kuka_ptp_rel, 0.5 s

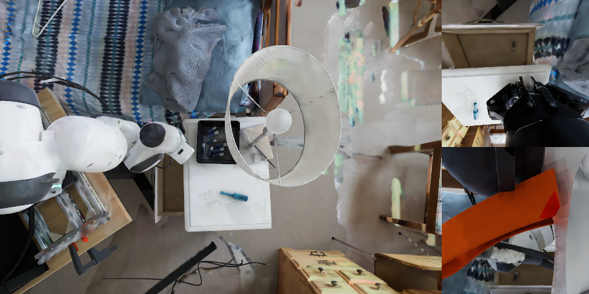R joints -24 37 -1 -139 -27 184 35, 457 -158 139, 14 -3 -99, 54 84 5, 25. Camera 501 -345 1230, 6 9 -99, 84 -54 0

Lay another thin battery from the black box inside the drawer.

PTP_REL {A1 -4.53, A2 0.91, A3 5.16, A4 6.89, A5 3.93, A6 -6.52, A7 -6.69}
GRIP(24.5)
